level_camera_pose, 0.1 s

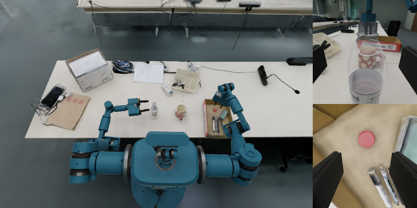R 557 1361 707, 0 100 0, 86 -1 -51, 46. L -55 1273 656, 99 0 13, 13 -1 -99, 72. Camera 1469, 1 88 47, 100 -1 0
R639840427500600500586499449046 L486818414599500513513499401072

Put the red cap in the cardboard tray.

R640835427500600500586500448046 L483814413599500512512499401072
